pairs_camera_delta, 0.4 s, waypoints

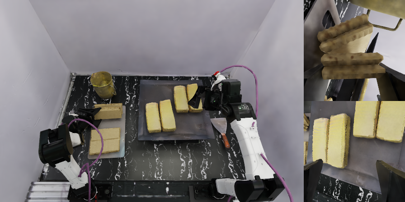R 221 7 828, -38 -23 89, 91 10 41, 88. L -312 74 1035, 34 -58 74, 2 -79 -62, 70. Camera 985, 3 -53 -85

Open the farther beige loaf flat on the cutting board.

R: position x=+0 y=+0 z=+0 rotation rx=+0.1 ry=+0.0 rz=+0.0 | L: position x=-2 y=-13 z=-13 rotation rx=+5.0 ry=-0.1 rz=+0.0 grip=-2
